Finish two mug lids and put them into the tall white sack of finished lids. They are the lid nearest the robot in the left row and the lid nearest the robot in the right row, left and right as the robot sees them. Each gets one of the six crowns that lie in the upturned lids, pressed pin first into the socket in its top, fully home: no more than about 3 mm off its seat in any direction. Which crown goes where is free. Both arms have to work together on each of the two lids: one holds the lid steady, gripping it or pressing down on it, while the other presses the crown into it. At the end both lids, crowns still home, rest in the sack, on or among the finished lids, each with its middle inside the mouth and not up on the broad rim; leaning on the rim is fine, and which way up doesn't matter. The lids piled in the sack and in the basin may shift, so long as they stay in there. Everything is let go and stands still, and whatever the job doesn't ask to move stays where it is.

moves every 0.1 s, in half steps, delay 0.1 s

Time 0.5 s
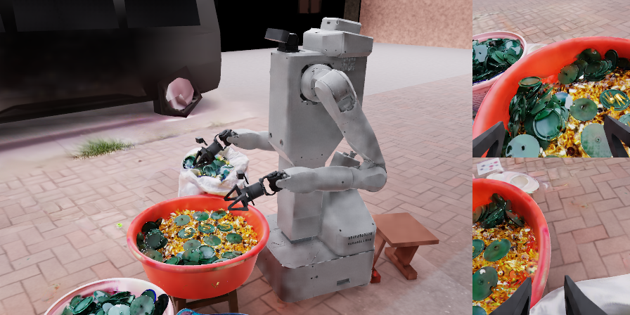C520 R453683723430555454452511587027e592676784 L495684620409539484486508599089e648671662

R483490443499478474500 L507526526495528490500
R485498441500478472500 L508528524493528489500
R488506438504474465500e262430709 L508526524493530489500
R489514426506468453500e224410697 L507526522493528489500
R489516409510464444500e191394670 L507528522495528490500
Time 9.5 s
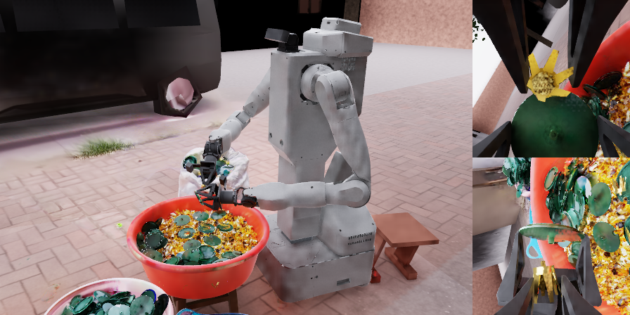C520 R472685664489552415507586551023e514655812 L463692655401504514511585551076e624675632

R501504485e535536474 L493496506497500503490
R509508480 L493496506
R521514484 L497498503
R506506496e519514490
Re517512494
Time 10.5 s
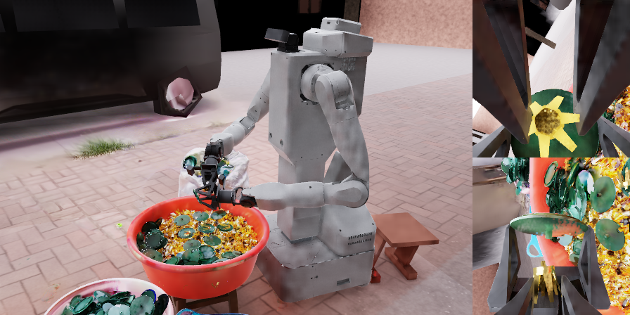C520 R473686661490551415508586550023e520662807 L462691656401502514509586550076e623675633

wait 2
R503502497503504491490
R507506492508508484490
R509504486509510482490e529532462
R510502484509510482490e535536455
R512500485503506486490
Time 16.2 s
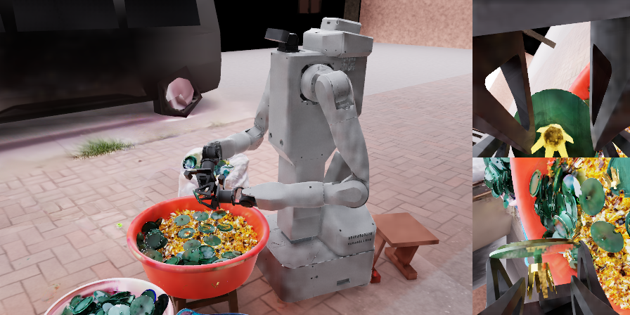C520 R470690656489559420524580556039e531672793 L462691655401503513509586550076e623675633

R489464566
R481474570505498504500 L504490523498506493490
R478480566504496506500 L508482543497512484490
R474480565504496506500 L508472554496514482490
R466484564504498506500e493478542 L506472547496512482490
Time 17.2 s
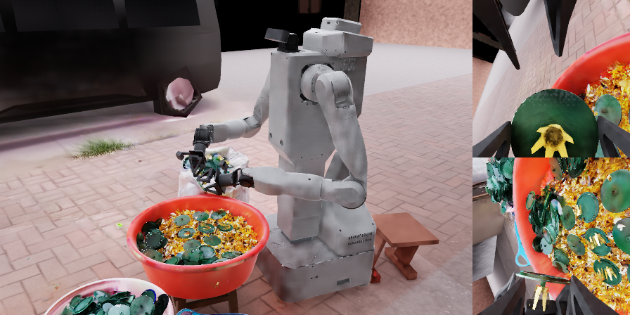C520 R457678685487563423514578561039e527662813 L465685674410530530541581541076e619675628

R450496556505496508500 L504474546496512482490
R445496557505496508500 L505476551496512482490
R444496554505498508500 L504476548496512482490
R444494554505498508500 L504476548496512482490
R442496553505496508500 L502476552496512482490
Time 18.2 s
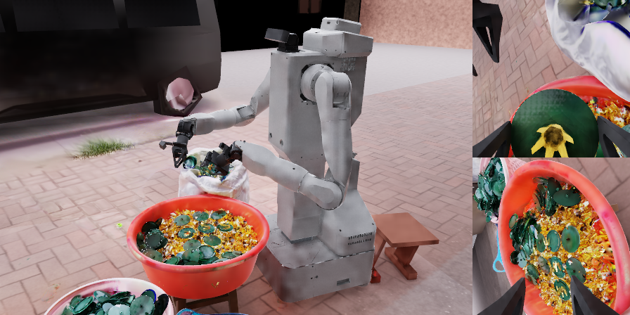C520 R432678710485567428497573568039e518649825 L471679701437563546576561522076e598676627

R437500551507496509500e470466517 L503490556496512482490
R438498548505498510500e470464517 L502492558496512482490
R458494534504500508500 L505496562496514482490
R481494517 L506500566497514480490
L503502561496512482490
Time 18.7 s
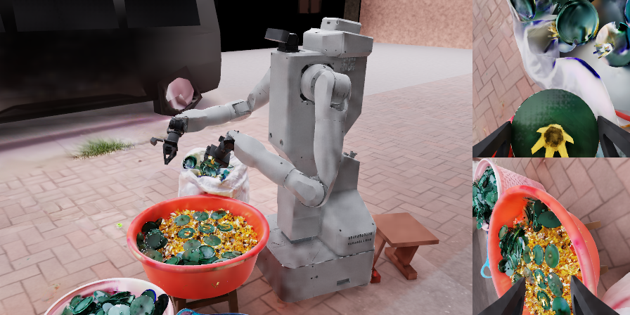C520 R419678721481569430492570571039e513643828 L475679717456574550588546509076e583676631

Re490480511 L505508562498510482490
Re487478512 L505514563496510482490
R497494503 L508520567497512480490
R488486504 L506526566497512484490e466502553
L505532562498510487490e478504556
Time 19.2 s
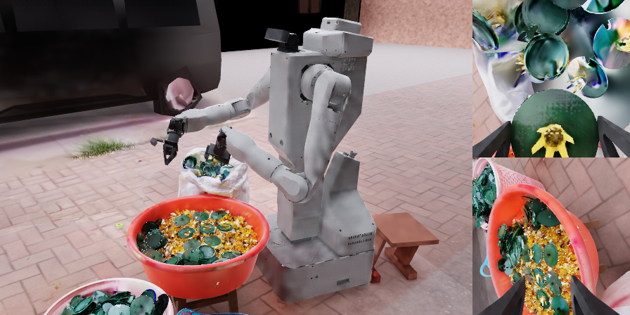C520 R420678721482569430491570571039e512641829 L477683733475582551595530497076e571675640

R508510496 L507536558498508487490
R504504499e490482511 L510528542498506489490
Re490480511 L503524527499504496490
R497496503 L499526519501502498490
R492490499 L500530517
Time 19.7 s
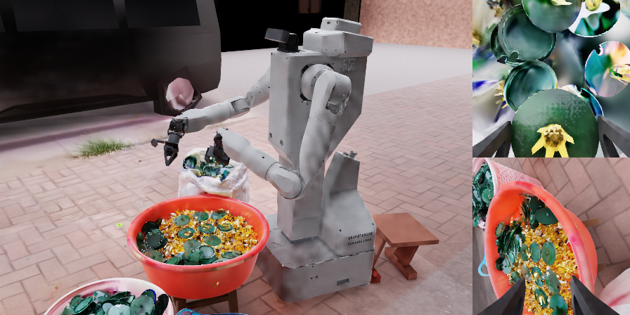C520 R420679721482570431492569572039e511639830 L478690743485584551597523492076e567675649

R501502496 L503526516499500496490
R505508498 L507520515
R504504499 L503512514
Re493486508 L502512511e506504517
Re491484507 L503516510499502497490e506504517
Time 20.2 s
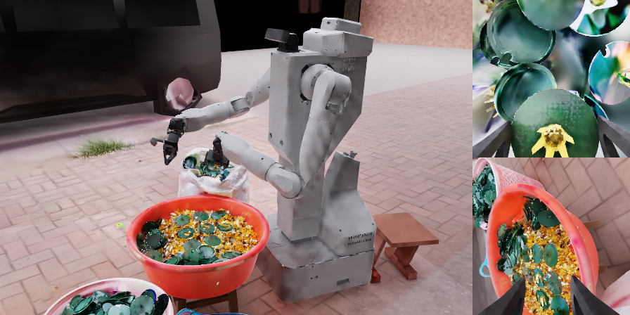C520 R420679720482569430491570571039e511639830 L478696746486585551597522491076e567676651

R497498503 L506516513
R496496499 L501512509
L501506504
hold
hold
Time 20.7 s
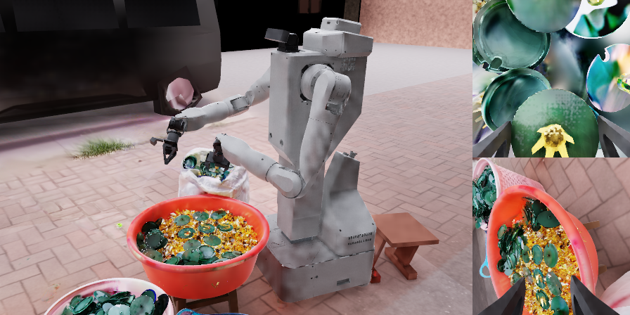C520 R420678721482569430491569571039e510637831 L479699747487585551597520490076e568676653

hold
hold
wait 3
L497498509
L495498515
L494496517
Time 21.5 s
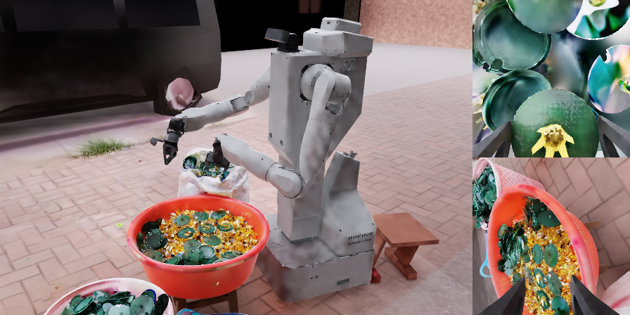C520 R420678720482569430491570571039e510637831 L479699748487585551598520491076e568676654

L498502512
L496508505
L497514503
L499512504
L501506503
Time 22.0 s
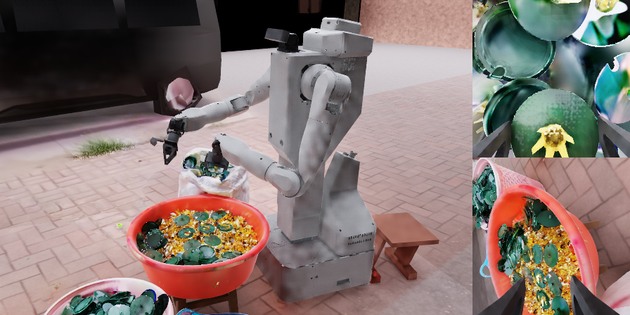C520 R420678721482569430491570571039e510637831 L478700750487585551598520491076e567676656

hold
hold
hold
L500500500500500500514
L500500500500500500514
L502500501501500498513
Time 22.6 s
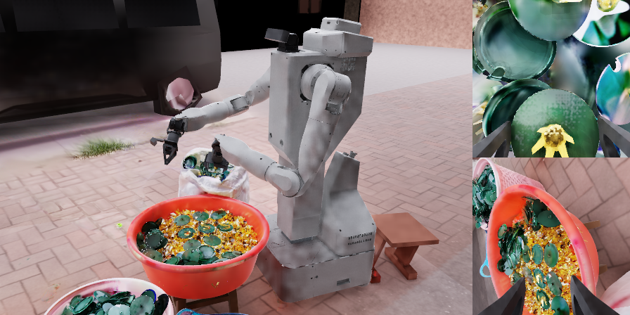C520 R420678721482569430491570571039e510637831 L478700750487585551598520491081e567676656

hold
hold
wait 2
L499462478501506498500
L501422458501514496500
L495416437504526495500
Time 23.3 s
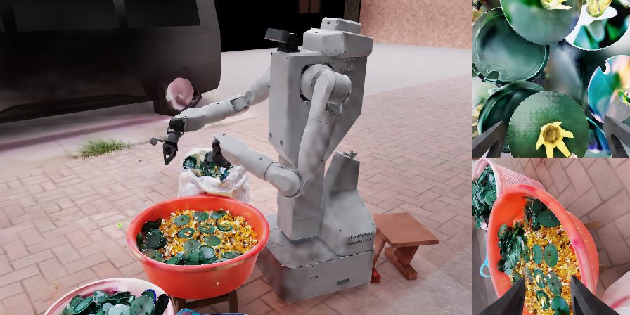C520 R420678721482569430491570571039e510637831 L479699751490585551598518489089e567676656

L483436417504530495500
L494468417502532490500e448464419
L500482423502534488500e449460418
L503494422500536487500
L491492420499532491500
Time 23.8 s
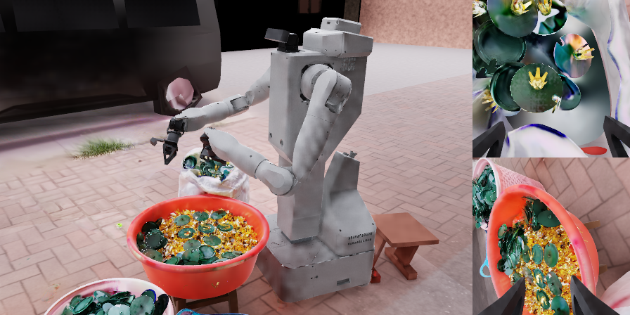C520 R420678721482569430491570571039e510637831 L480684734516581556591510460089e554668639

L494494428502532490500e454454432
L501496434502534488500e451446429
L497502422500536489500e454446434
L485504414499532491500
L491512420502532490500
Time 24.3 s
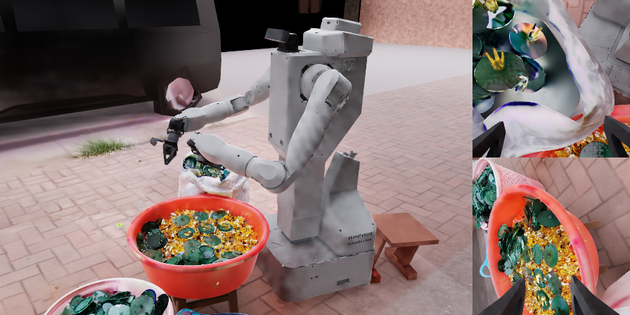C520 R420678721482569430491570571039e510637831 L481683717540577550575504434089e544658626

L500520430502532488500e454434439
L504536431500532489500e451424437
L495540421501532492500e447418442
L481528429499522496500e456432458
L482534438499516497500e467450475
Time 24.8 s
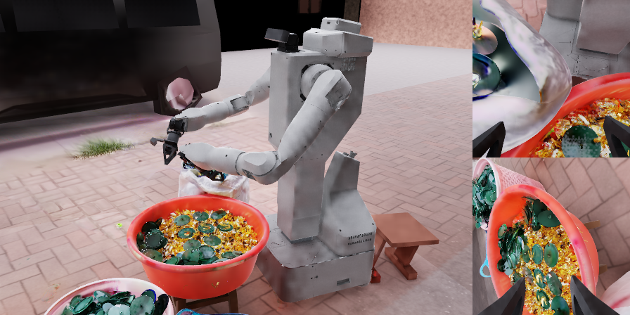C520 R420678721482569430491570571039e510637831 L483692703561569539554500416089e535646616

L490548452501516496500
L497556456500518494500
L506568466498514493500e476480506
L500564477499510497500
L492552480502508501500
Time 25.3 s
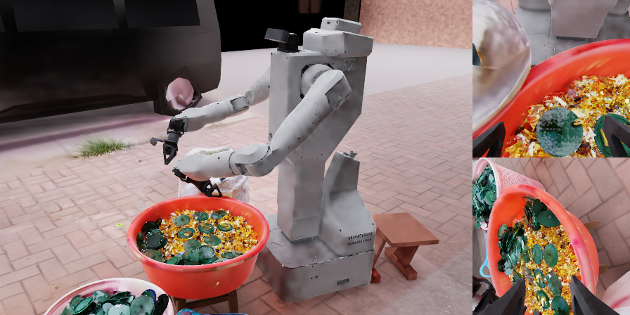C520 R420678721482569430491570571039e510637831 L483707692568566531543498410089e529638614

L494532487e482484508
L503532492e481482506
L501532492
L492524493500502500500
L500524494
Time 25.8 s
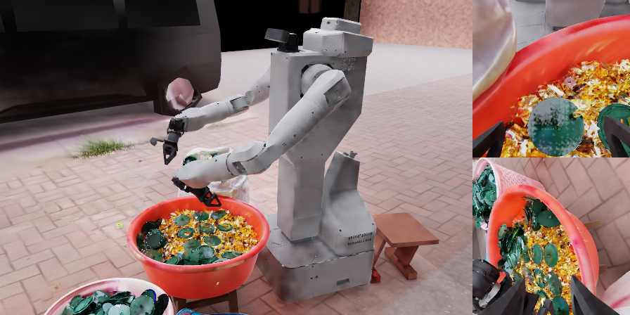C520 R420678721482569430491570571039e510637831 L482716689569566530540499409089e527637617

L501522496
L505520498e495500509
L505518498e495498507
L501514496
L497510497
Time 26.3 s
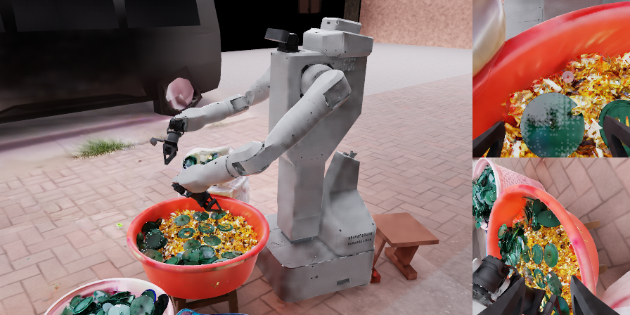C520 R420678721482569430491570571039e510637831 L483721688570565529540499408089e526638619

L499512497
L501508498
hold
hold
hold
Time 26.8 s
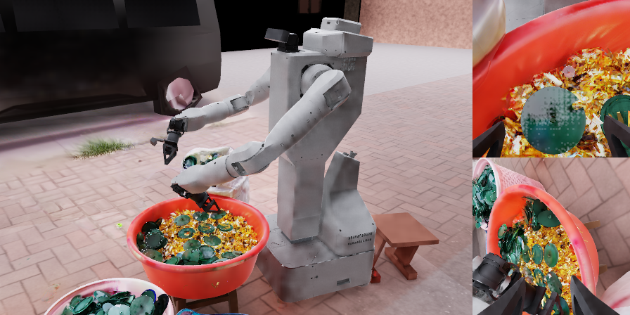C520 R420678721482569430491570571039e510637831 L482723688569566529540499408089e526639620

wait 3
L507510505502502501500
L516520510504502501500
L517528511
L512526507
L508522503
L501512503
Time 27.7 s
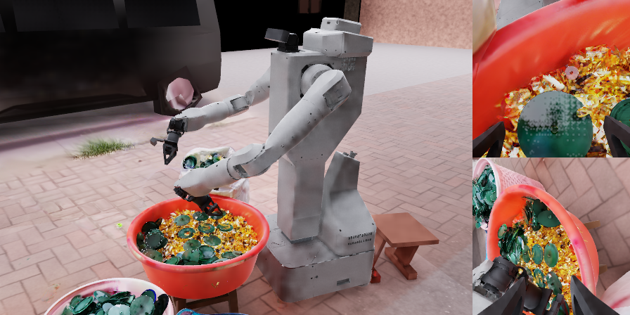C520 R420678721482569430491570571039e510637831 L485728690569566530539501408089e527641622

L500510500
L500512500
L502514501
L506516502e510516508
L506514502e511516506
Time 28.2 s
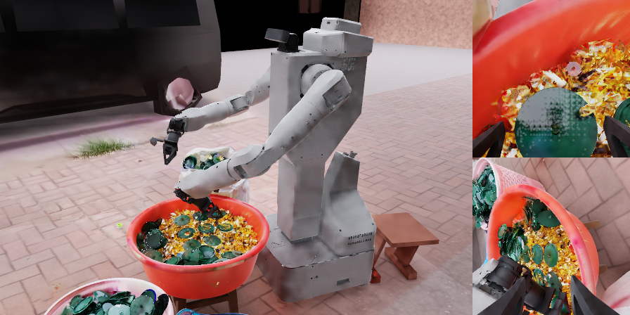C520 R420678721482569430491570571039e510637831 L484730690569566530539501408089e528642623

L506510502
L503504499
hold
hold
hold
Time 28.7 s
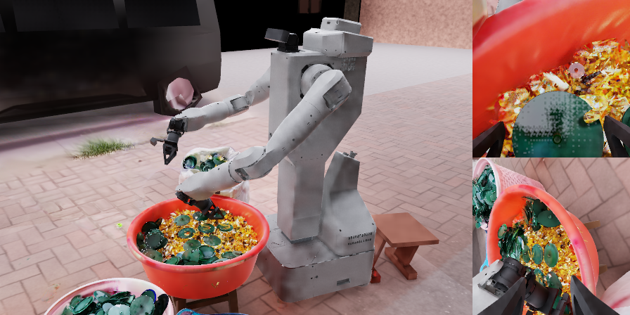C520 R420678721482569430491570571039e510637831 L486732691569565530539501408089e529645625

R502500501500500500489 L499500497500500500460
R500500500500500500489 L499500497500500500460
R499500502500500500494 L500500500500500500460
L500500500500500500460
L500500500500500500460
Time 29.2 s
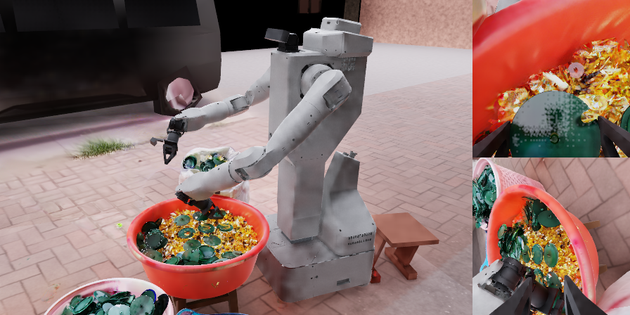C520 R420678721482569430491570571028e510637831 L486732690569565530539501408076e529644624

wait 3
R520504486505498504500 L497472490502494505490
R540506472508496507500 L497444480504488508490
R555508460510494508500 L495426468505484510490
R539510476507496505500 L490454464500490506490
R539510476507498505500 L493468461503484510490
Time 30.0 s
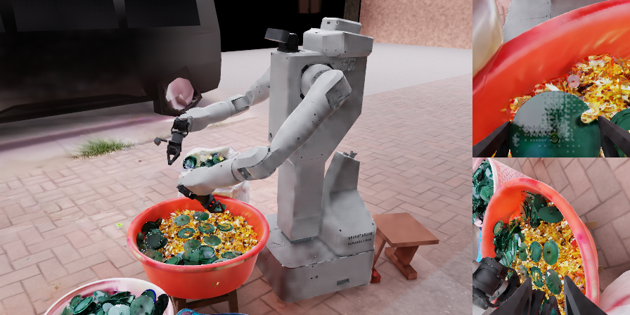C520 R426678716480572433486566574028e511638832 L485722688564568536545506411076e533641613

R548508467509498510500 L496462464506478513490
R549512465509496510500 L507462469509480512490
R561514454506494507500 L502474443504478512490
R558516457510496508500 L498474446505474515490
R549512465508496507500 L500474460506478513490
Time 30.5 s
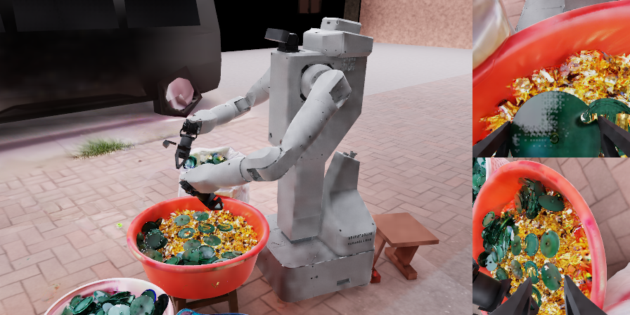C520 R437681709476575439480558579028e513640831 L483714680548572549558516420076e542636598

R554510458506496507500 L503480456504480512490
R555516460509498510500 L501482456508476514490
R551512459505496508500 L504482465509480512490e562500459
R556516457506494507500 L504486455505478510490
R553520460510496508500 L504488455506476513490
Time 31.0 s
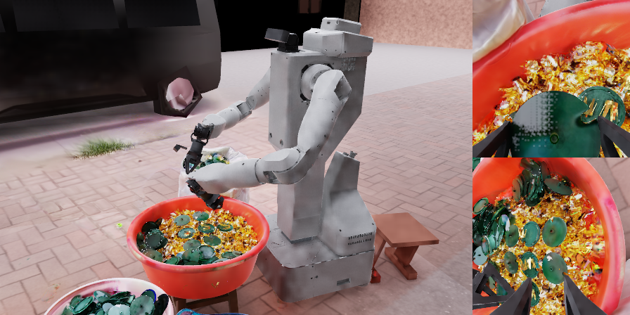C520 R450685700472578444473550583028e515645827 L481707670528574561569529433076e555633585

R546514461506498507500 L507488462507480511490
R552516457504496506500 L506490455504478512490
R551522459507498509500e503522474 L498484452507474515490
R547520464506498507500e498516476 L503484463507480511490
R550522461506496507500 L506492455505480510490
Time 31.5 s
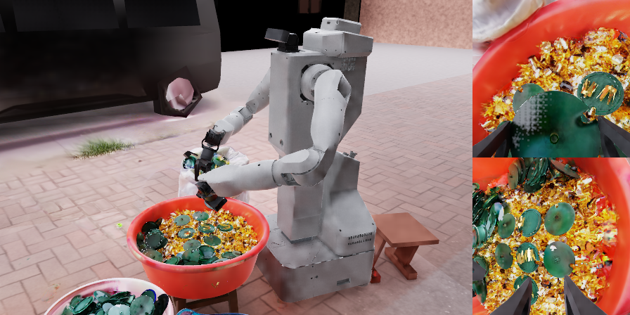C520 R463692692468580450469541586028e517651821 L480703661506571570576542450076e569631577

R536518460507498511500 L499490455505476515490
R538518461504498508500 L502488465506478513490
R549528460505496504500 L505492457507478511490
R543534465508498507500 L500490453508476514490
R538530467504498506500 L504492459505480510490
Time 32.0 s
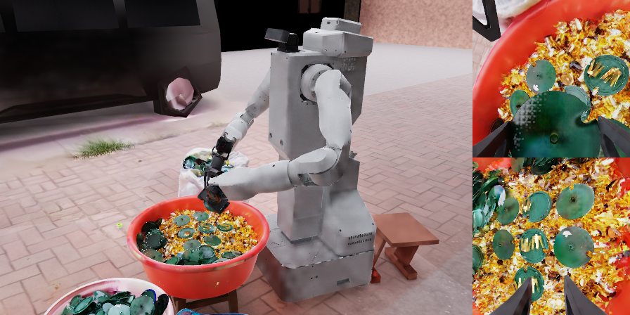C520 R472697684463581454463533587028e519657814 L479700651484566573578554468076e582628571

R543538463503498503500 L505494457504480512490
R540546468505498504500 L499488457507476515490e557494489
R531542473505500504500 L503492463507480511490e550496493
R534546470503498503500 L508500460507478511490
R529548474 L507500462507478511490
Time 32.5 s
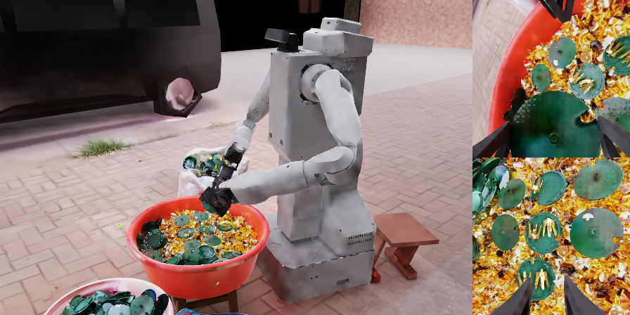C520 R481706677461581456460529587028e522663807 L477696641464559572575565484076e593625568

R525548477504500501500 L507496464505480510490
R518526485 L504498476502488505490
R511522487e530518483 L502496484502492505490
R506524489e533518486 L498492482502490507490
R514530490 L496490482504490508490
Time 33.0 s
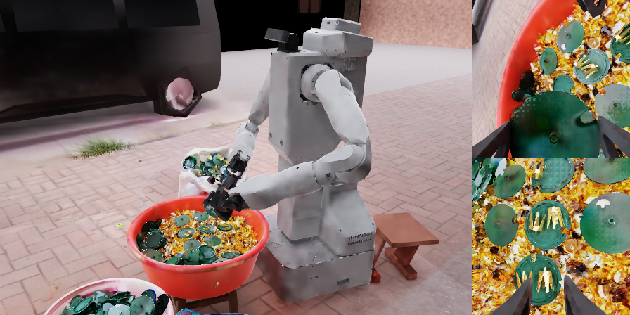C520 R485715673459581457460526588028e527667803 L478695634449553568570571498076e601623567

R523528489 L504498484502492505490
R509518493 L503502486501492503490
R503512492e526514488 L502500488501494503490
R503512492e530514488 L498496489503494503490
R514518492500500500500 L498494489503494503490
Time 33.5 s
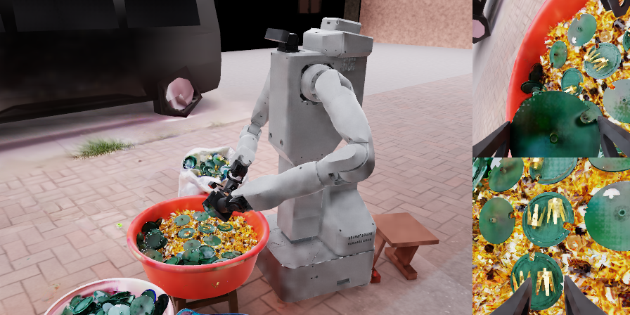C520 R486720672459581458460526588028e531669801 L477694631443549566567574503076e603622566

R518520492 L500496489501494503490
R508510495 L501498492
R502502494e518508492 L499500496
R499498496e515508493
R506502496
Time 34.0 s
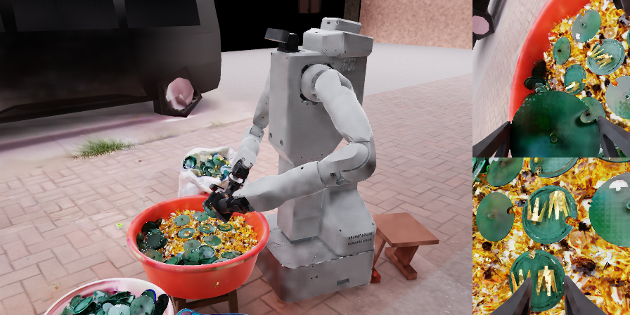C520 R487722671459581458460526588028e534671799 L477694629441548565566575505076e604622566

R508504496
R505502498
hold
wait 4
R506514496501498504500
R510526491500494506500
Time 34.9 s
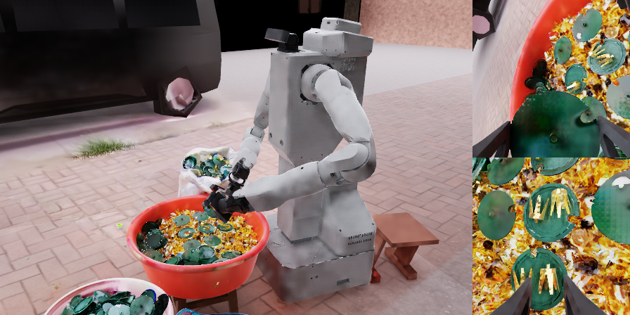C520 R488723671459581457460526588028e536671799 L477694629440548564566575506076e605622566

R511524493
R503520497e527510491
R495518496e533512486
R504522495
R517520495
